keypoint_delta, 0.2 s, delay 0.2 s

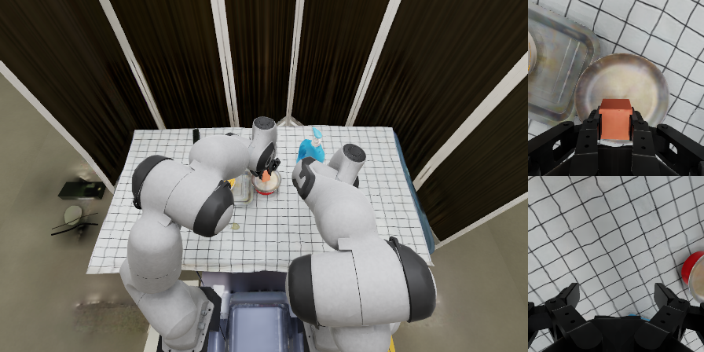R 206 949 482, -13 99 8, -88 -16 45, 85. L -1 1010 618, 0 100 0, 93 0 37, 26. Camera 1114, 0 85 52, 100 0 0

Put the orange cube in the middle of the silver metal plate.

R500501502502502498495499502 L502519507475500490523500509
